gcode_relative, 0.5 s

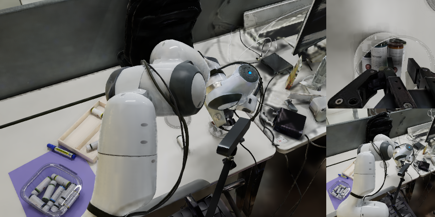R 428 -552 57, 28 -2 -96, 96 -2 28, 24. Camera -171 6 1002, 59 -30 -75, -44 -90 0

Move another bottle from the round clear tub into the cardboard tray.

G91 G1 X-2.2 Y-4.4 Z13.8 A0.1 B0.1 C0.4 S13.1
